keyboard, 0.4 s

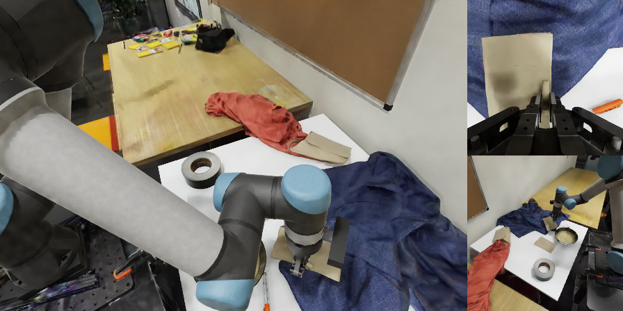R 103 610 235, 7 100 -2, -42 1 -91, 9. Camera 711, -7 71 70, 100 10 0

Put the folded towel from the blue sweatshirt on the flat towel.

> r21 j1 x9
